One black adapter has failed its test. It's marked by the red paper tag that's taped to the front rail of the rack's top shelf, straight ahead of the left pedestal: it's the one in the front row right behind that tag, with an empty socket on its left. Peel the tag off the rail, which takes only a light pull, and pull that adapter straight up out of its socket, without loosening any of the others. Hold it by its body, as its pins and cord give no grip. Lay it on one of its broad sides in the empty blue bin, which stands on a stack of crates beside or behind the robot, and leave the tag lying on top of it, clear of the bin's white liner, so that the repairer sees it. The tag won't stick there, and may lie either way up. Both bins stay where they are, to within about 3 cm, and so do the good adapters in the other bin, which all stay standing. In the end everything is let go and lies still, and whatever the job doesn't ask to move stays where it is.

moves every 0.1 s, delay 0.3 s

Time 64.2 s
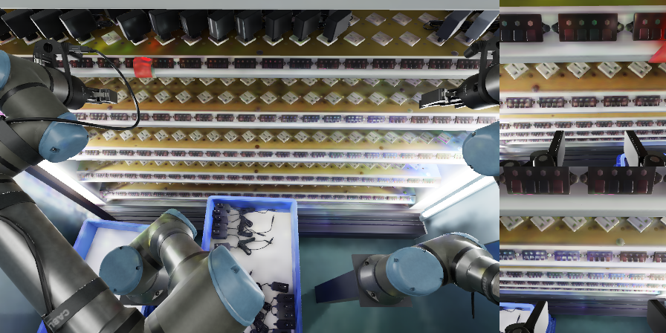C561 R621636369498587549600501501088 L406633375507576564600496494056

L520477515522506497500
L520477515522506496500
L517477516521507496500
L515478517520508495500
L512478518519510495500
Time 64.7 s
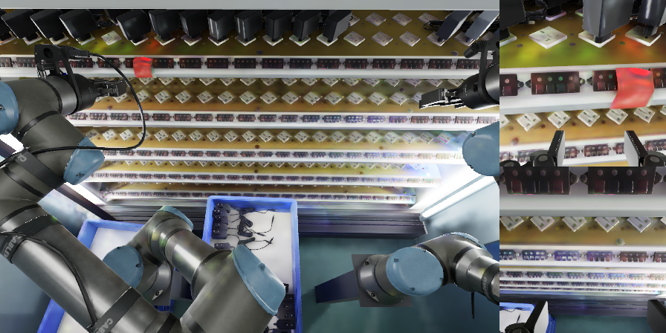C561 R621636369498587549600501501088 L414624382515553584599495485056

L510480519519511494500
L506480520518513494500
L504481520516514493500
L502480520514516494500
L501482519513517494500
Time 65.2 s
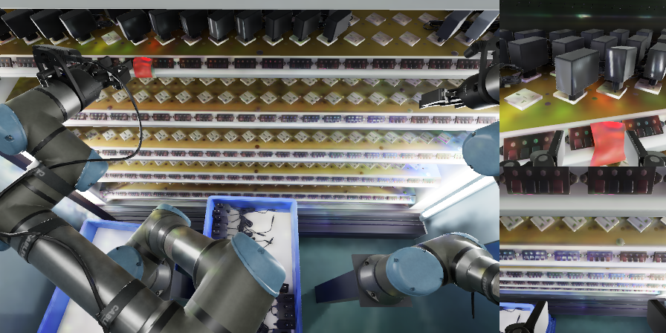C561 R621636369498587549600501501088 L419614390532523592595495468056

L499484520512518494500
L496485519512519494500
L495490516508516496500
L494494512506513498500
L495498509504510499500
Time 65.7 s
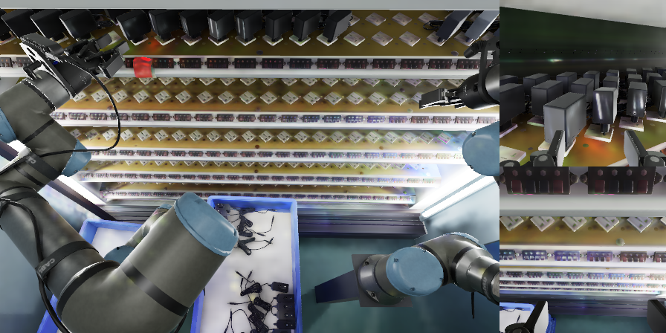C561 R621636369498587549600501501088 L419606399557501582582496443056

L494499508503509498500
L496499506502507498500
L496500505502506499500
L496502504501505500500
L495502504501504500500
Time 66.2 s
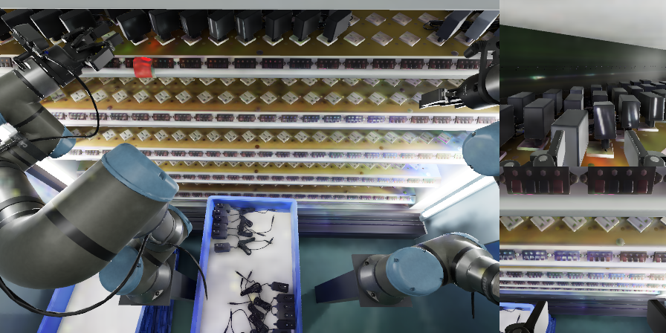C561 R621636369498587549600501501088 L416604403569493572572498431056

L496502503501503499500
L496501503501503499500
L497502502501503499500
L497501502500503500500
L498502502501503500500
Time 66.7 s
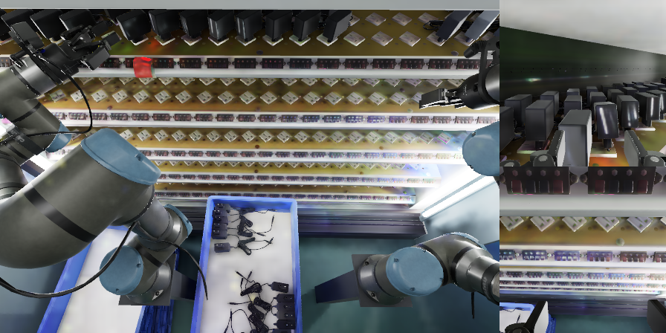C561 R621636369498587549600501501088 L414605405573491567568499426056

L498501503
L498501502501502500500
L498501502
L498501501500502500500
L498501501500502499500
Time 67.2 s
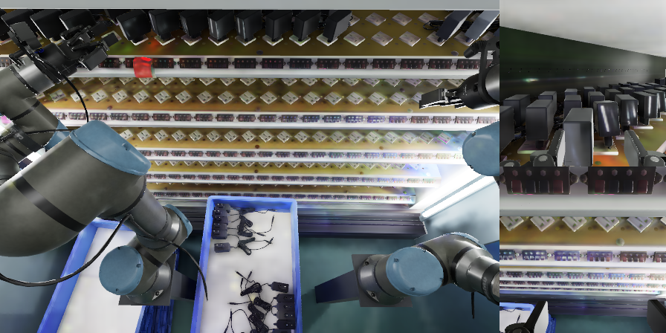C561 R621636369498587549600501501088 L413606406576490565565500424056

L498500501
L498501502500502500500
L499501502
L499501502501502500500
L499500501
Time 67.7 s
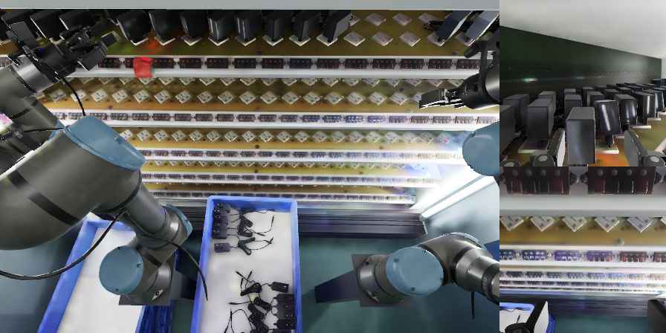C561 R621636369498587549600501501088 L411607406577489562563499422056

L498501501501502499500
L498501501
hold
hold
hold
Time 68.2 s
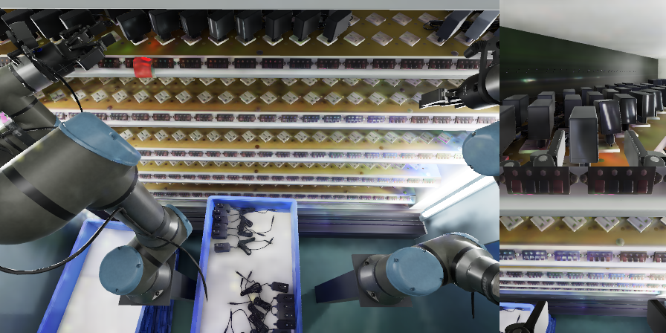C561 R621636369498587549600501501088 L411607407579488561561500421056

hold
L504500505
L508501510
L510501513
L509500512
L509500511
L509499510
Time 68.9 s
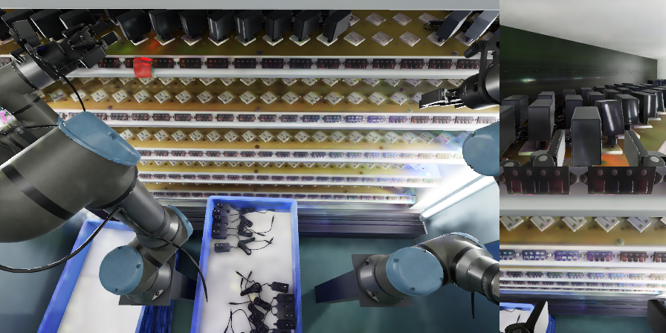C561 R621636369498587549600501501088 L413607410579488560561499421056

L507500508
L506499506
L507499505
L508499504
L507499504
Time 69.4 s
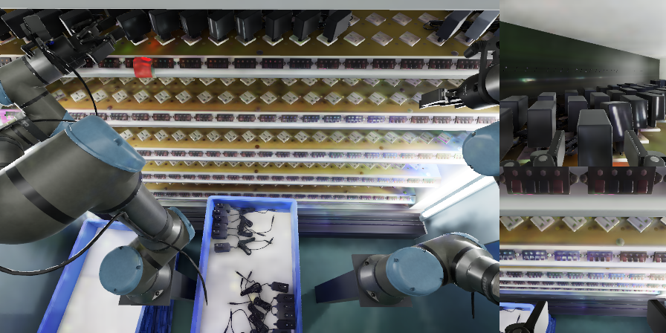C561 R621636369498587549600501501088 L415608414579488560561499421056

L506500503
L505500503
L505500502
L505500502
L505500502
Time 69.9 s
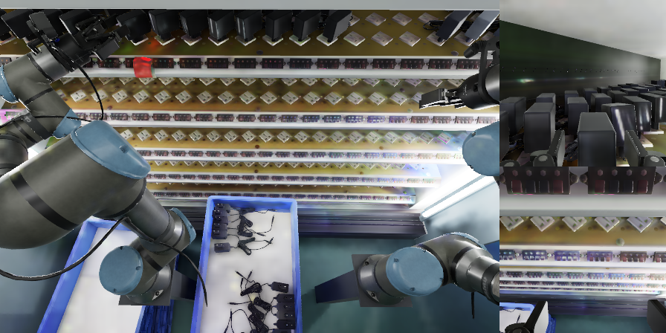C561 R621636369498587549600501501088 L418607416579488560561500421056

L504500502
L503501502
L503500502
L503500501
L503500501
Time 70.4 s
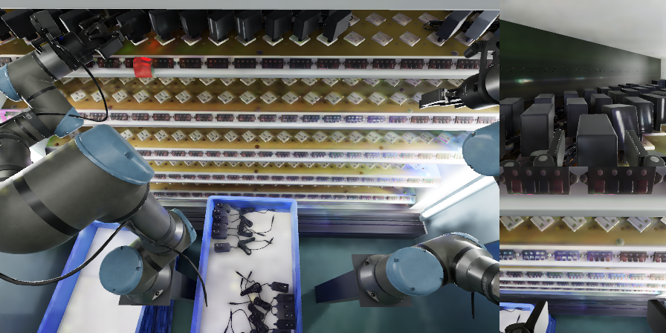C561 R621636369498587549600501501088 L420607417579488560561499421056

L503500501
L503500501
L503499501
L503500501
L503500501
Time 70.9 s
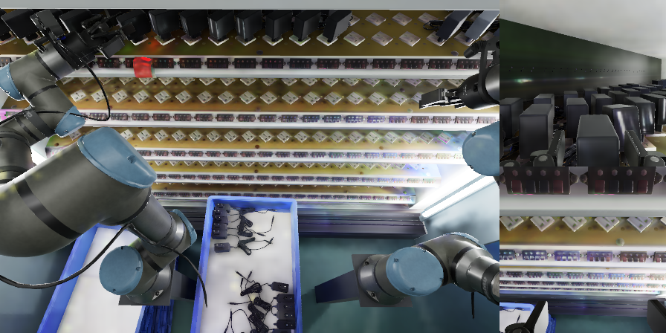C561 R621636369498587549600501501088 L421608418579488560561499421056

L503499501
L503499501
L503499501
L502499501
hold
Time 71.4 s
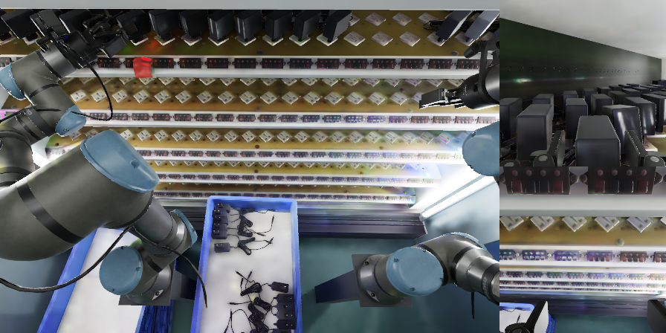C561 R621636369498587549600501501088 L422608419579488560561499421056

hold
hold
hold
L500500499500500501460
L500500499500500501460
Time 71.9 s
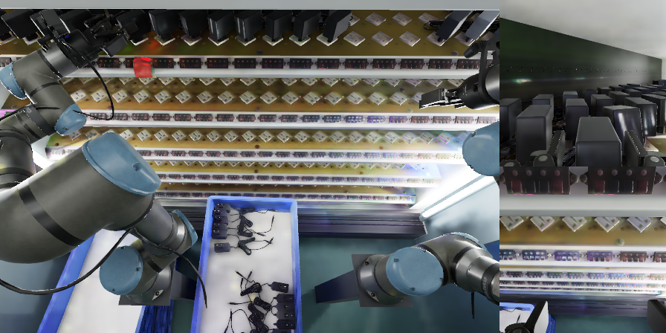C561 R621636369498587549600501501088 L422607419579488560561499421056

L500501500500500500460
L499501501500500499461
L499501500500500500468
L500501500500500500468
L500501500500500500468
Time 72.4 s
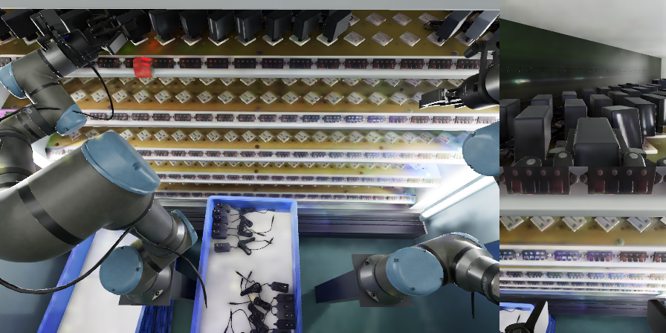C561 R621636369498587549600501501088 L422607419579488560561500421032

hold
hold
hold
hold
hold
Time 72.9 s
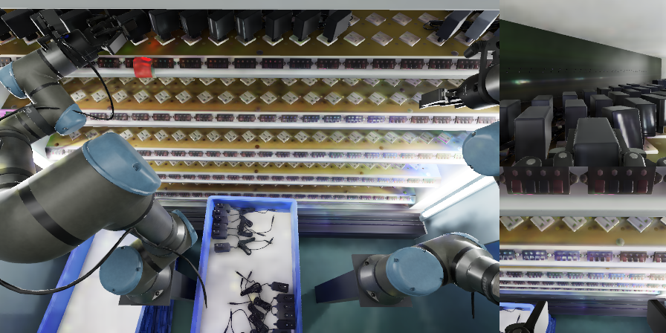C561 R621636369498587549600501501088 L422607419579488560561500421032

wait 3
L500498500
L500496500
L500494500
L500491500
L500488500
L500484499
L501482499
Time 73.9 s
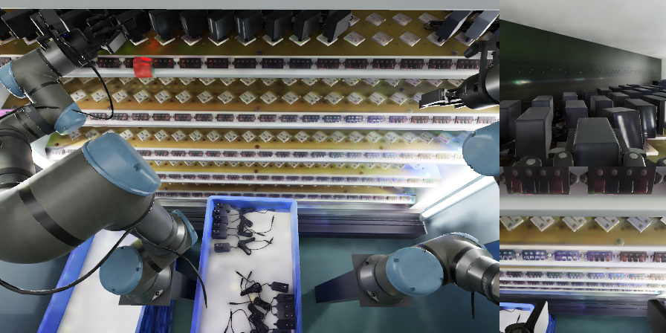C561 R621636369498587549600501501088 L422606419579488561561499421032

L500480499
L500486499
L500493499
hold
hold
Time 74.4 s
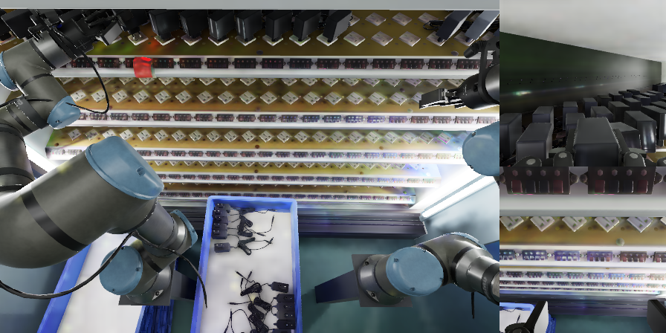C561 R621636369498587549600501501088 L422599419579488560561500421032

hold
L489497489501498498490
L469497464503494495490
L455499440504491492490
L463502441504492493490
L483502467502496496490
L497501491
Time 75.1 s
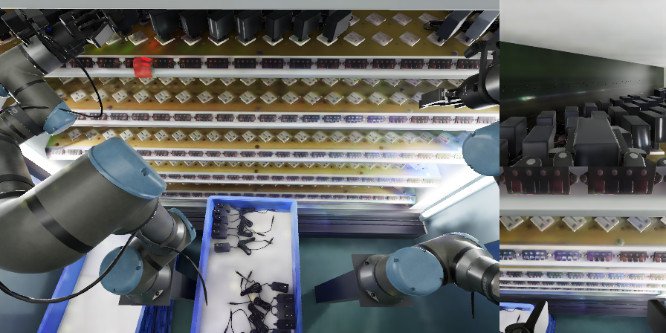C561 R621636369498587549600501501088 L414598408574483564565499424032

hold
hold
hold
hold
L496500497499499499490
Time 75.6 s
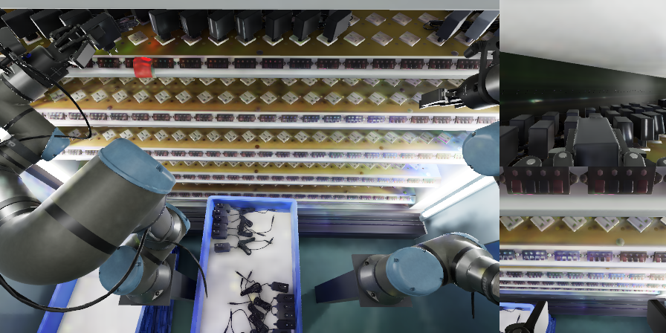C561 R621636369498587549600501501088 L410599400571479567568498427032

L486499490497497494490
L472498478494495488490
L460498467491493481490
L452499457490491476490
L451500451491490472490
L452502447492491470490
L457504447494492469490
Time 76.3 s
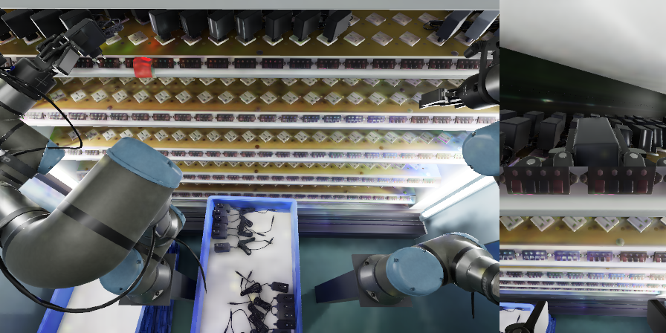C561 R621636369498587549600501501088 L395598387558470576571473435032

L462506449496493470490
L469507454499493473490
L475508461501495477490
L482507470502496483490
L489505481501498489490
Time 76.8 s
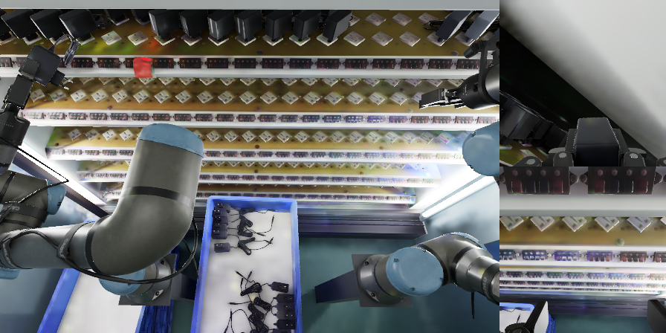C561 R621636369498587549600501501088 L379600366533455583560442445032

L495502492500499495490
L499501498
hold
hold
hold
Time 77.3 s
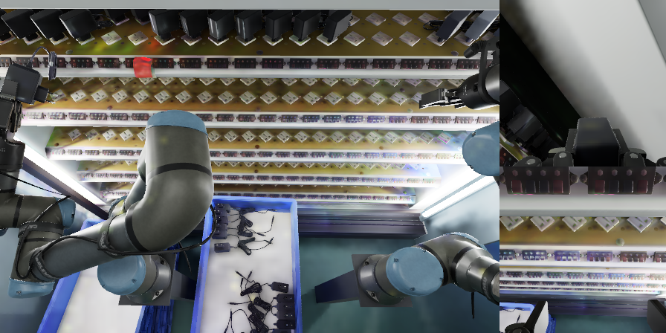C561 R621636369498587549600501501088 L375602357522449583551434446032

hold
L490504500499499497490
L464514498496496489490
L426530494492491477490
L390551485488487464490
L367574471487484453490
L409555476492490466490
L408570464494489461490
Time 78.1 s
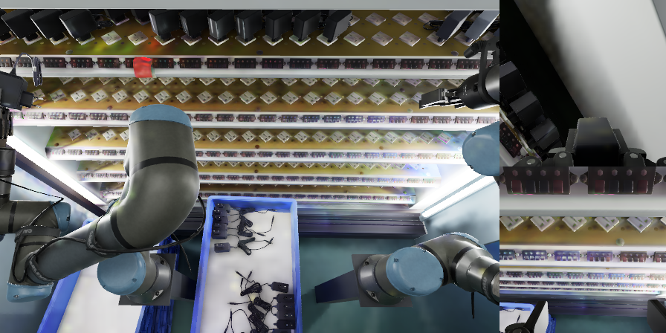C561 R621636369498587549600501501088 L347614353497454589533416458032

L404592449496487453490
L414584452496488458490
L431593445499488456490
L441609435502487450490
L449598440503488455490
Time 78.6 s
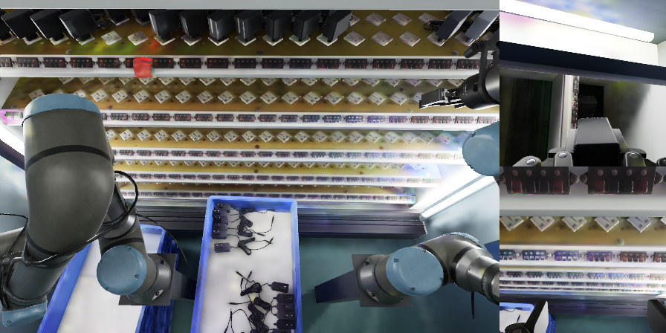C561 R621636369498587549600501501088 L307648334458475587482408465032

L469596444505489458490
L483600444508489457490
L486589450507490462490
L499576460508491467490
L507569467508492469490
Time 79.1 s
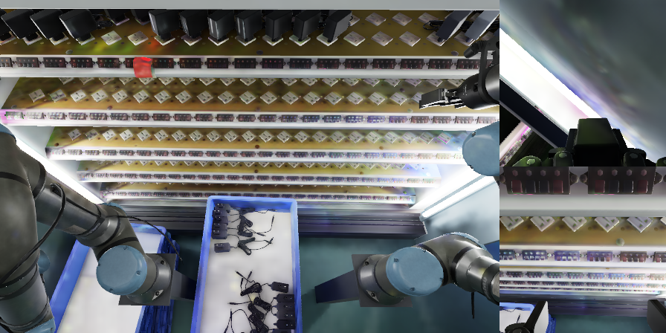C561 R621636369498587549600501501088 L290691308437506577436440452032

L511580462511491464490
L510548479507495478490
L505521491503498491490
L501505498
hold
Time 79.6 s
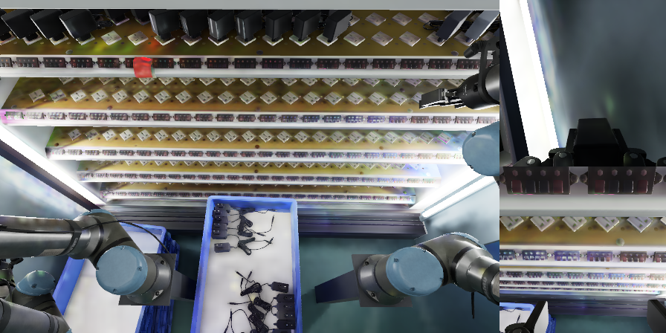C561 R621636369498587549600501501088 L293723293436527572424484437032

hold
hold
L500505499501500497490
L499519496501501492490
L498541493502503483490
L498563490502505475490
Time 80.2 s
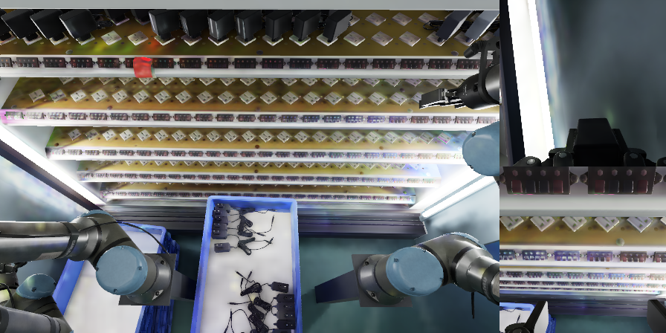C561 R621636369498587549600501501088 L293725292436528572423486437032

L502583488502505467490
L507599486500505461490
L515612485498505457490
L523621484496505455490
L532625485493503454490
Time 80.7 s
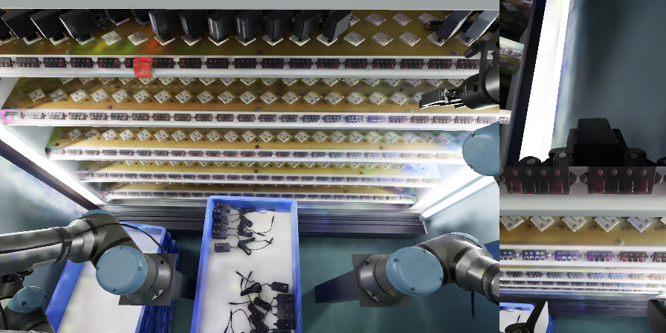C561 R621636369498587549600501501088 L294758287460550576422524443032

L539625485490503455490
L545619486488502458490
L548610486487502462490
L548595488486502467490
L543578490487502473490
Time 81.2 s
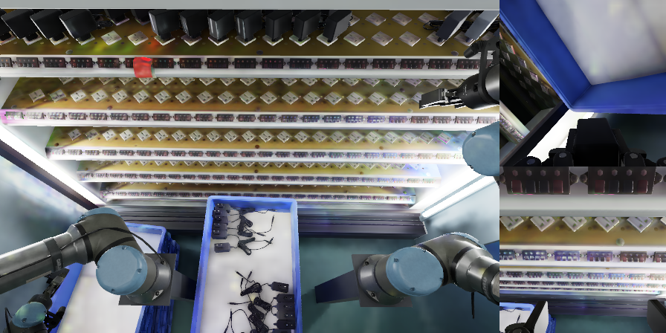C561 R621636369498587549600501501088 L308808281502570571448562441032

L535558493490501480490
L522536496493501487490
L510516498497501494490
L502504500
hold
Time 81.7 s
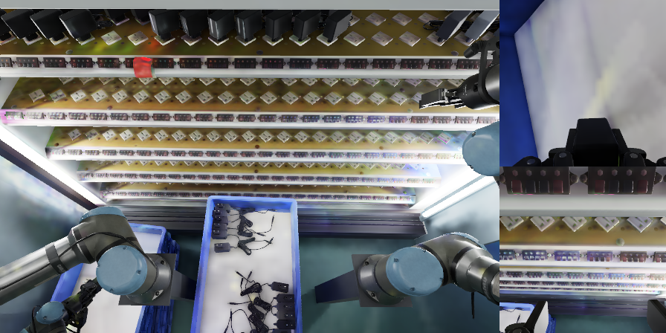C561 R621636369498587549600501501088 L326841277533574559473567431032

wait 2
L500501500
L500502500
L500503500
L500503500
L500503500
L500503500
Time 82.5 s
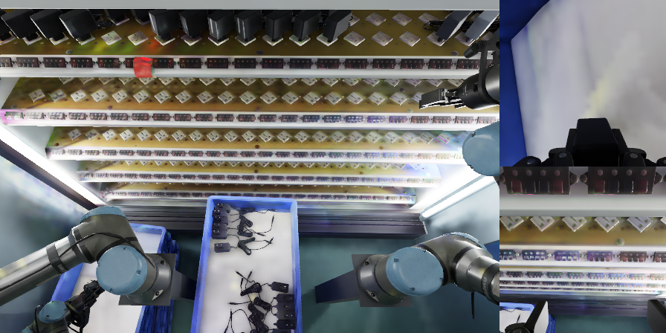C561 R621636369498587549600501501088 L326842277535574558474567431032

L500503500
L500503500
L500503500
L500503500
L500503500
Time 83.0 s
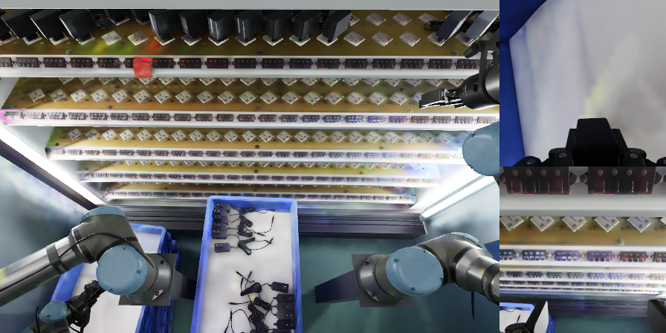C561 R621636369498587549600501501088 L326844277535573558474567431032

L500503500
L500503500
L500503500
L500503500
L499503499
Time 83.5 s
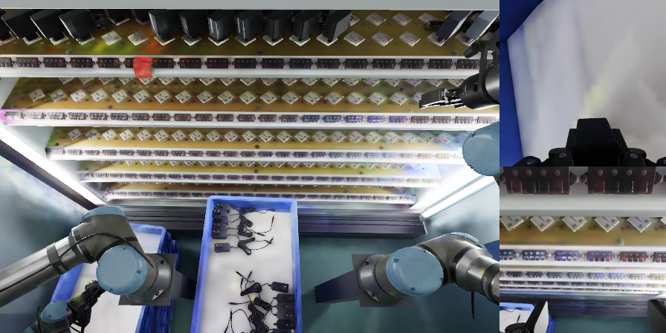C561 R621636369498587549600501501088 L326845277535573558474567431032

L499503499
L500503500
L501503500
L500503500
L500503500
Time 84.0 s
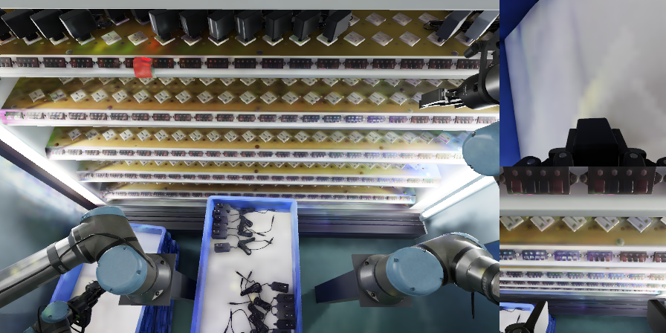C561 R621636369498587549600501501088 L326846277535573558474567431032

L500503500
L500503500
L499503499
L500502500
L500502500
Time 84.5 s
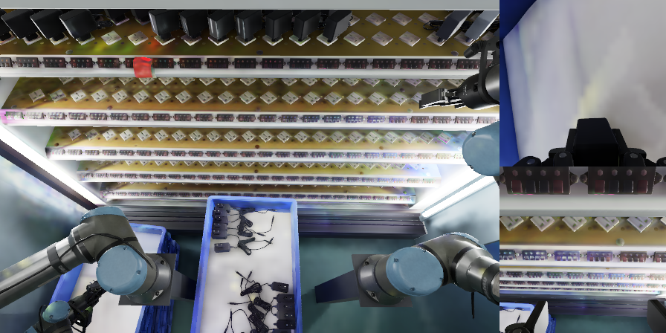C561 R621636369498587549600501501088 L326847277535573558474567431032

L500503500
L500503500
L500503500
L500502500
L500503500
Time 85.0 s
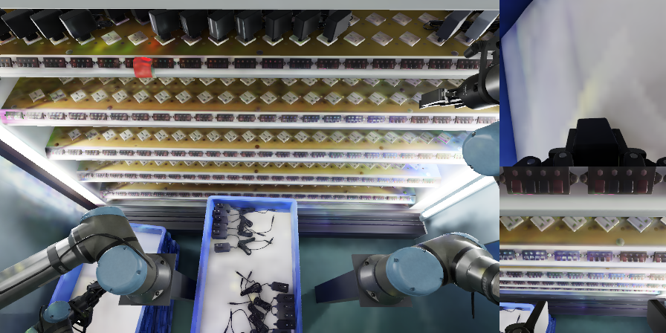C561 R621636369498587549600501501088 L326849277535573558474567431032

L500503500
L500500500
L500500500
L500499500
hold
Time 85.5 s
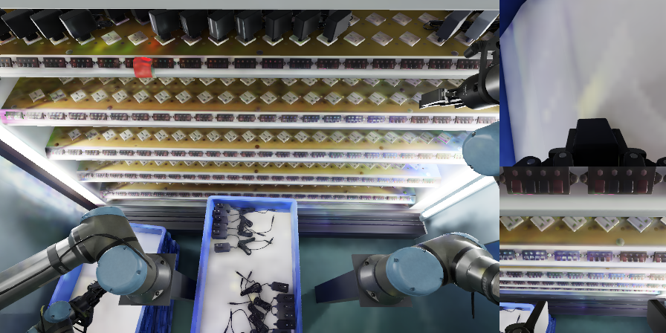C561 R621636369498587549600501501088 L326849277535573558474567431032

hold
L500499499500500500540
L500499499500500500540
L500499499500500500540
L499499499500500500539
L499499500500500500527
